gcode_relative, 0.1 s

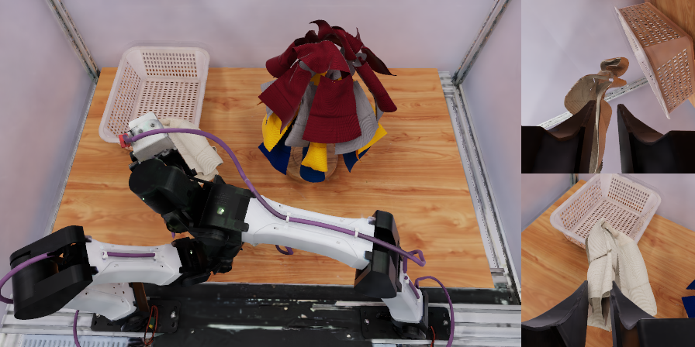R 237 205 339, 88 44 -19, 47 -87 14, 19. L 260 122 171, 98 -7 -20, -15 44 -88, 21. Camera -161 -6 962, 50 3 -87, 3 -100 -2

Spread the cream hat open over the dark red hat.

T1 G91 G1 X0.0 Y0.0 Z0.0 A0.0 B0.0 C0.0 S0.4
T2 G91 G1 X0.0 Y0.0 Z0.0 A0.0 B0.0 C0.0 S21.7
